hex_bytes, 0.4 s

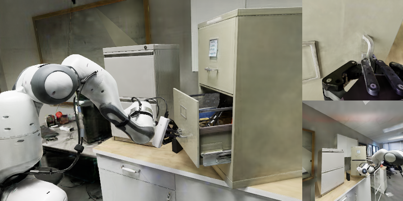R 120 417 954, 84 42 35, -38 91 -16, 13. Camera 634, -1 23 97, 100 6 0

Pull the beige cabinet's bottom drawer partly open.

7618F85EA8078067F3FFE
